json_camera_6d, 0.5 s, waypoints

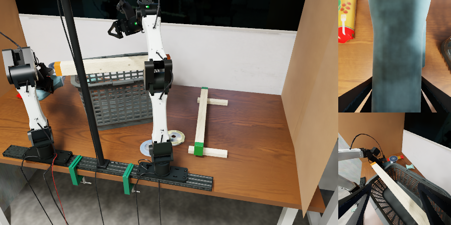R -215 -348 1179, -79 8 60, 51 -44 73, 91. L -619 -109 1413, 4 52 86, 98 16 -14, 56. Camera 853, 1 -83 -56
{"right": {"position": [-0.215, -0.348, 1.179], "rotation": [-0.324, -0.894, -0.311, 0.515, -0.442, 0.735], "gripper": 0.091}, "left": {"position": [-0.619, -0.109, 1.413], "rotation": [0.209, -0.842, 0.497, 0.977, 0.157, -0.145], "gripper": 0.056}}

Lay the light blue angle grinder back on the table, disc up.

{"right": {"position": [-0.220, -0.319, 1.206], "rotation": [-0.568, -0.710, -0.416, 0.380, -0.674, 0.633], "gripper": 0.096}, "left": {"position": [-0.609, -0.081, 1.444], "rotation": [0.107, -0.923, 0.370, 0.993, 0.084, -0.079], "gripper": 0.016}}
